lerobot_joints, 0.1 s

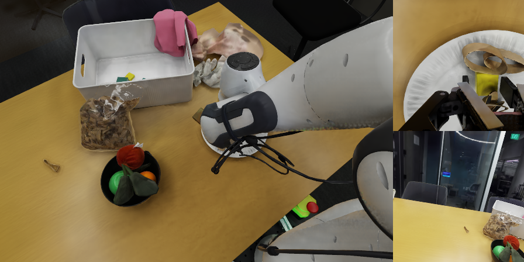R joints -16 -9 -4 -159 -2 152 69, 360 -134 26, 0 -2 -100, 100 4 0, 41. Camera 127 204 763, 37 -32 -87, -66 -75 0
{"j1.pos": -16.3, "j2.pos": -9.3, "j3.pos": -4.4, "j4.pos": -159.5, "j5.pos": -2.4, "j6.pos": 151.8, "j7.pos": 69.0, "grip.pos": 49}

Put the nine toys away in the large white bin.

{"j1.pos": -15.8, "j2.pos": -7.5, "j3.pos": -4.7, "j4.pos": -158.7, "j5.pos": -1.1, "j6.pos": 152.4, "j7.pos": 67.6, "grip.pos": 49}
